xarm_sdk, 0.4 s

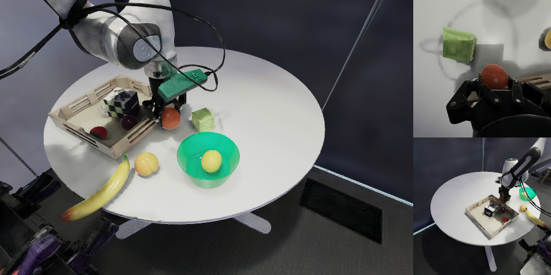R 619 -54 30, 1 0 -100, -97 25 -1, 67. Camera 243 -423 463, 61 37 -71, 53 -85 1
arm.set_servo_cartesian([619.1, -53.6, 29.5, -179.7, -0.1, -104.2])
arm.set_gripper_position(645)

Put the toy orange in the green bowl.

arm.set_servo_cartesian([616.9, -53.1, 70.0, -180.0, 0.2, -104.2])
arm.set_gripper_position(263)
